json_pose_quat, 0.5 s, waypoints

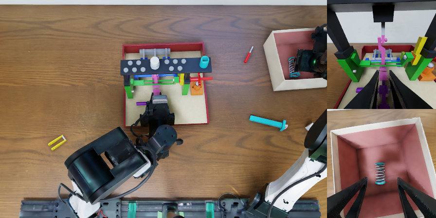R 470 -450 91, 51 -7 -86, -10 -99 3, 62. L 339 45 98, 99 5 -15, 5 -100 -1, 21. Camera 24 27 900, 32 0 -95, 0 -100 0
{"right": {"position": [0.470, -0.450, 0.091], "rotation": [0.026, 0.963, -0.044, 0.265], "gripper": 0.062}, "left": {"position": [0.339, 0.045, 0.098], "rotation": [0.020, -0.758, -0.019, -0.651], "gripper": 0.021}}

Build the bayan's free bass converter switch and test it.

{"right": {"position": [0.478, -0.446, 0.063], "rotation": [0.015, 0.964, -0.038, 0.262], "gripper": 0.063}, "left": {"rotation": [0.020, -0.759, -0.019, -0.650], "gripper": 0.022}}
